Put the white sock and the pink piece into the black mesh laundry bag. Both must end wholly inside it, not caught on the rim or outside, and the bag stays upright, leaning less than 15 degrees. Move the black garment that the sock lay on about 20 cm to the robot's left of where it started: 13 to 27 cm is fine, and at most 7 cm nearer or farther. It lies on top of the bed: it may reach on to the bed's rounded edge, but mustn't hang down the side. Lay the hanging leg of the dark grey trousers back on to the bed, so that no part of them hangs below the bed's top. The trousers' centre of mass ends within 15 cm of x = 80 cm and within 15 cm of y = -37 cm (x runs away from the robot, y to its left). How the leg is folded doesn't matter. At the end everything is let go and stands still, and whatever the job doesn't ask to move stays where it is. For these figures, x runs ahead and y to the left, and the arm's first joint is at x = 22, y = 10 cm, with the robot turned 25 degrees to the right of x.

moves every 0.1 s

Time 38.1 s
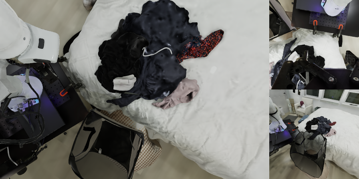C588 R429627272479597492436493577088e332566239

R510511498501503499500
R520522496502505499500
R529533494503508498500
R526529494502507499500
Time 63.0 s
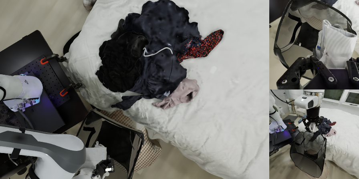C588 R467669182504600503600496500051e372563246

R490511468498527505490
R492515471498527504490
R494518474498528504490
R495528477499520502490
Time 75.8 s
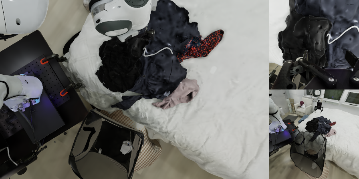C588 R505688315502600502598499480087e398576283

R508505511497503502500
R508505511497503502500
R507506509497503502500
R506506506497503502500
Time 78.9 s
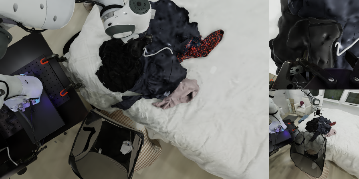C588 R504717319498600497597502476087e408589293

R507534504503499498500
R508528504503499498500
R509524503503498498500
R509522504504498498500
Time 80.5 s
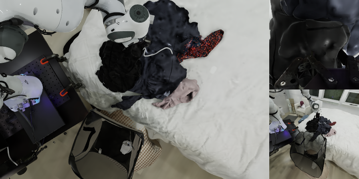C588 R505729319498600499597501477059e412596295

R505508502502499498460
R504507502501500499460
R503506501
R503505501
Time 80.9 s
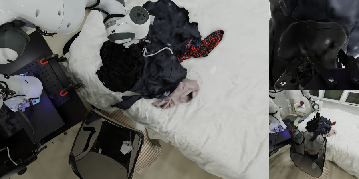C588 R505730319499600500597501477059e413596294

R503504501
R503504501
R502503500
R502503500
R502503500
R502503500
R502503500
R502502500
R502502500
R502502500
R501502500
R501502500
R501502500
R501502500
R501502500
R501502500
R493494503507500498490
R485487505515500496490
R475479507521500495490
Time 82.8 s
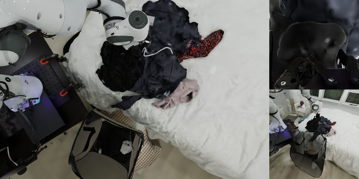C588 R506731320502600508597500477058e413595292

R465471508524500494490
R455465510525500495490
R446461511525499496490
R440461512521498497490
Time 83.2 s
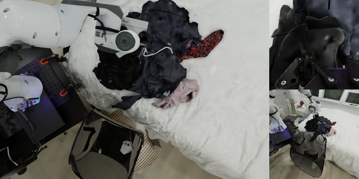C588 R500726323510594533597498475057e412587281

R438462512518498498490
R437466515513498499490
R436470518509497500490
R437475521505497501490
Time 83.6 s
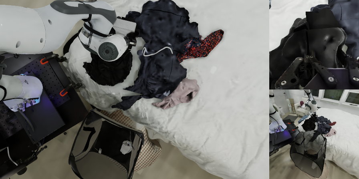C588 R488719328513587547597499474057e406580274

R439477524503497501490
R452482517501497501490
R454485517500497502490
R457488516500498502490
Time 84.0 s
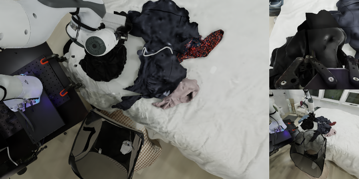C588 R479716334514587548597498475056e401576274

R459490517
R465491513
R468492512499498502490
R470493510499498502490
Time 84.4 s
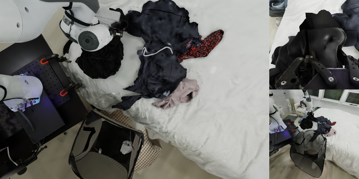C588 R473714338514587548597498476056e398574275

R471494510499498502490
R471495510500499503490
R471495510500499503490
R471496509500499504490
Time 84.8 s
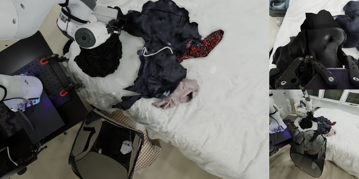C588 R471714340514587547597497476056e397574276

R471497509499499503490
R471497509499499503490
R473498507499499504490
R475498506500499504490
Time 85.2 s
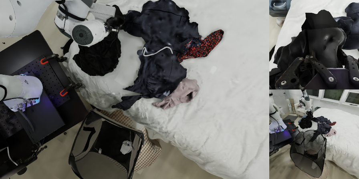C588 R469713341514587547597497477056e396573277

R477499503500500504490
R478499502500500504490
R478499502500500504490
R479499502499499504490
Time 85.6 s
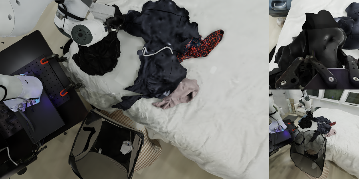C588 R468713342514587547597497476056e395573277

R480499502500499504490
R483500501500499503490
R487502499500499503490
R491502498
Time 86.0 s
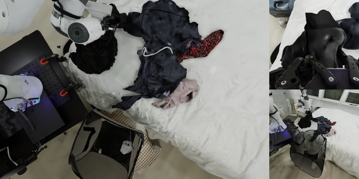C588 R465712343513587547597499476056e393572277

R494502498
R497502497
R498502497
R499502497
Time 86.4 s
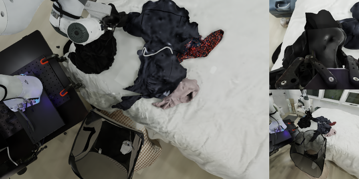C588 R464712343512587547597500476056e393572277

R500502497
R500502497
R500502497
R500502497
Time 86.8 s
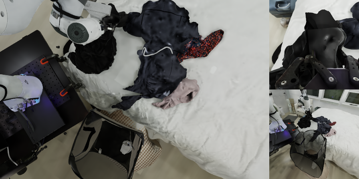C588 R464712343512587547597500476056e392572277

R500502497
R500502497
R500502497
R500502497
R500502497499499501532
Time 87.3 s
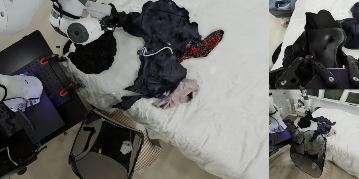C588 R464712343512587547597500476056e392572277

R500502497499499501532
R500502497499499500532
R503500498500500500523
R508498499500500499513
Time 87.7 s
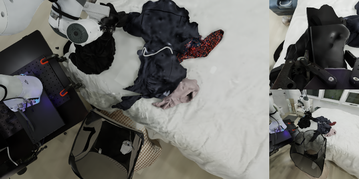C588 R461714342510588546597501477086e392572277

R511495501
R510494503
R508495505
R505496505
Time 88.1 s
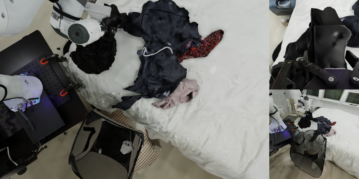C588 R463713341511588546597500477087e393572277

R503498504
R501499502
hold
hold
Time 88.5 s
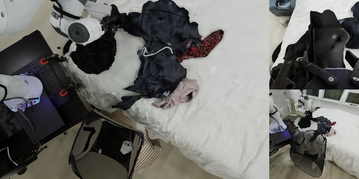C588 R464713342511588547597500477087e392571277

R500478499
R500454499
R499431499
R496416498
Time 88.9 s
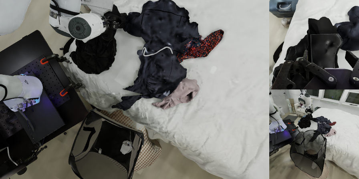C588 R466702344510588547597501478087e386568275

R494419483499502500500
R495428468496503502500
R498458454493504503500
R502485448491505505500
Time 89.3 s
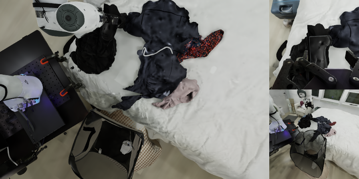C588 R468683337510590543597501476087e372562268

R504506447491505505500
R503512461493504504500
R505515463493504504500
R507516464493504504500
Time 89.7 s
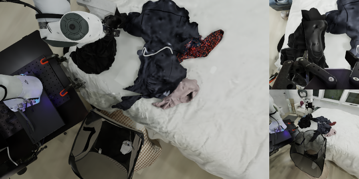C588 R469685324507593536596504471087e371562266

R510518460492504505500
R509515468494503504500
R511516467494503504500
R513515467494503504500
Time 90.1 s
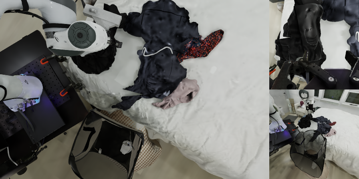C588 R471690312504596528594505467087e374563265

R516517463493503504500
R514513471495503503500
R515514470494503504500
R515515468494503504500
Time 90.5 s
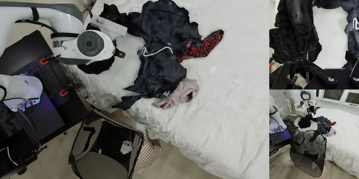C588 R474694301502598521593507463087e378564264

R517517463493503505500
R515514472495502504500
R515515471494502504500
R516516469494503504500
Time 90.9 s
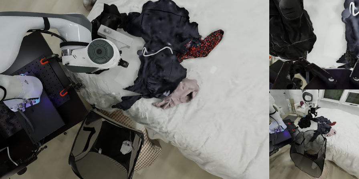C588 R477698291498599515591508459087e383565264

R517518464493503504500
R515514472495503504500
R515515471494503504500
R516516469494503504500
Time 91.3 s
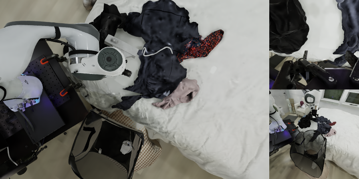C588 R480702280494600508589509455087e388567263

R517518464493503504500
R515515472495502504500
R516516471495502504500
R517517470494502504500
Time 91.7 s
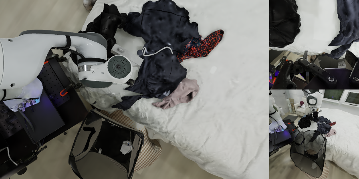C588 R483706269490600501587509451087e394570262

R518518465493503505500
R515516473495502504500
R516517471495502504500
R517518469494502504500
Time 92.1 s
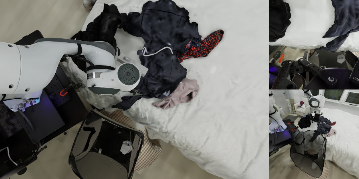C588 R485710258486599495584509447087e400573262

R518518466493503504500
R516516473495502504500
R515515477496501503500
R514514481496501503500
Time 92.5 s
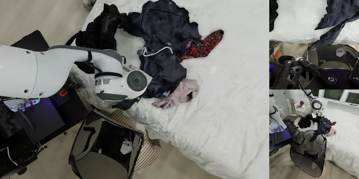C588 R488714248482598489582509444087e405577262

R513513483497501503500
R512511486497501502500
R511510489
R509509492499500502500
